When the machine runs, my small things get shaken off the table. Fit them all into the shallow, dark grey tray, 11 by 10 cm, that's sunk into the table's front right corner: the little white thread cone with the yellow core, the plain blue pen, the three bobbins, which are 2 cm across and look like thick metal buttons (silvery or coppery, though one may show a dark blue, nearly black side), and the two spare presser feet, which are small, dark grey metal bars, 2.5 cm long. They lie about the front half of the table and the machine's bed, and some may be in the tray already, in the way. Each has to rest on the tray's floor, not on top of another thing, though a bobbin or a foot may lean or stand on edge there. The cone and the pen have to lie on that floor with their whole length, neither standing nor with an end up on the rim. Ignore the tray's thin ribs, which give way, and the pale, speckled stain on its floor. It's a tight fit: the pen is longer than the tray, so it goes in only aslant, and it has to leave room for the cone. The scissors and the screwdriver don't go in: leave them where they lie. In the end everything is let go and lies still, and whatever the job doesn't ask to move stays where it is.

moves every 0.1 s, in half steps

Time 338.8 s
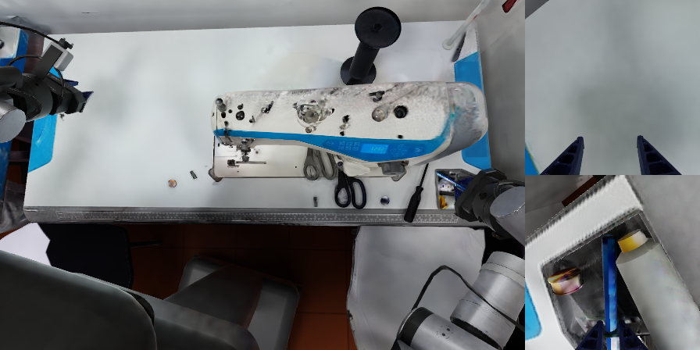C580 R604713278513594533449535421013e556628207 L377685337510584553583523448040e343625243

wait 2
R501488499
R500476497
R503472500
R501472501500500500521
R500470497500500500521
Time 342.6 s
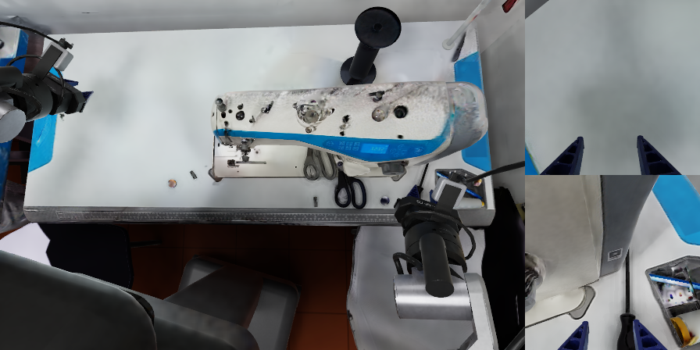C580 R574688273524568569595498469033e552621162 L377685337510584553583523448040e343625243

hold
hold
R468534475496492501500e489502485
R408586430491476505500e459508453
R391594418491476508500e450508446
R442548453494492505500e474504472
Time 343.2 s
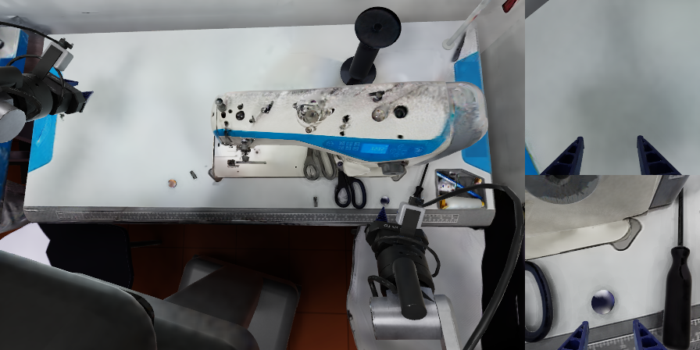C580 R559702262513572568598500481033e546622156 L377685337510584553583523448040e343625243

R488508492
R500498503
hold
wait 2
R500508508
R501518516
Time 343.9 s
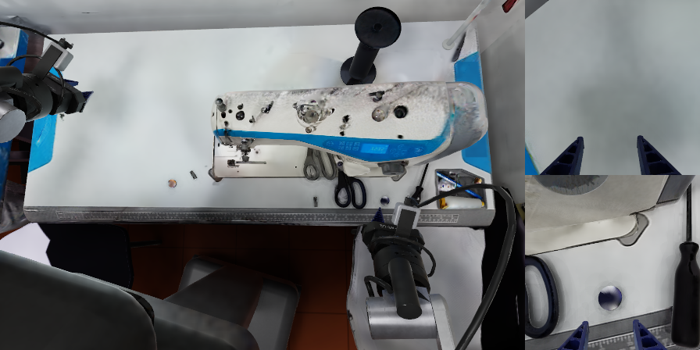C580 R558703263513572568598500481033e546623156 L377685337510584553583523448040e343625243

R502520514
R504518516
R504520519
R504518516
R502514511
